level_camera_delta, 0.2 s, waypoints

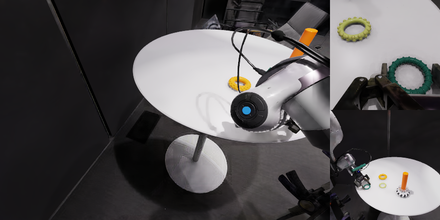R 400 403 359, 71 53 46, 54 0 -84, 66. Camera 415, 1 73 69, 100 -1 0

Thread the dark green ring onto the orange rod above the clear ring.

R501479501500500500477
